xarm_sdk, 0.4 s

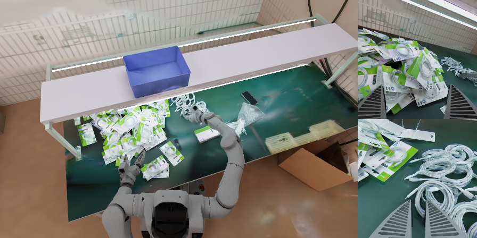R 770 -75 30, 54 48 -69, 68 -74 1, 25. L 355 257 173, 93 -1 -36, 12 -94 31, 119. Camera -135 -12 1396, 53 0 -85, 3 -100 2
right.set_servo_cartesian([770.2, -74.9, 29.7, 179.1, -46.2, 43.2])
right.set_gripper_position(178)
left.set_servo_cartesian([354.6, 256.7, 172.8, 139.3, -61.3, 44.0])
left.set_gripper_position(842)

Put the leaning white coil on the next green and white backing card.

right.set_servo_cartesian([774.4, -67.0, 19.1, 180.0, -46.0, 42.2])
right.set_gripper_position(188)
